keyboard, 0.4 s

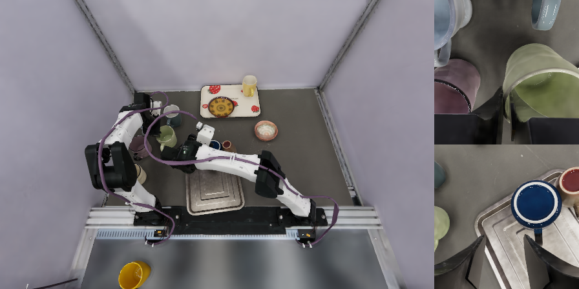R -100 698 369, 18 54 82, 90 24 -36, 49. L -314 745 472, 1 93 37, 100 2 -6, 7. Camera 852, -3 88 48, 100 4 0

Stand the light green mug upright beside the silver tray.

R> a6 r2 w1 j1 x1 L> d2 f25 s8 k2 l1 x7
